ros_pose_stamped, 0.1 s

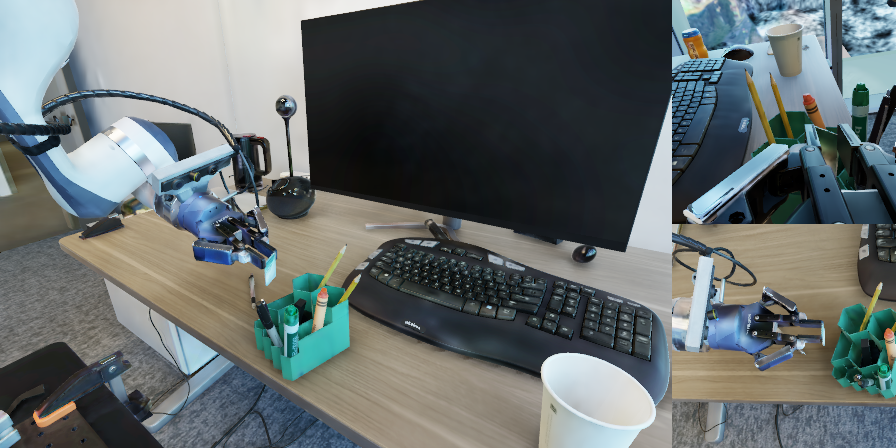R 554 66 140, 6 -96 -27, -99 -3 -13, 21. Camera 258 -332 388, 70 60 -38, 64 -77 -4
pose: {position: {x: 0.5539, y: 0.0663, z: 0.1401}, orientation: {x: 0.544, y: -0.583, z: 0.468, w: 0.381}}
gripper: {position: 0.0208}

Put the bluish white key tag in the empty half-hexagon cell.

pose: {position: {x: 0.5520, y: 0.0514, z: 0.1517}, orientation: {x: 0.572, y: -0.548, z: 0.483, w: 0.374}}
gripper: {position: 0.0000}
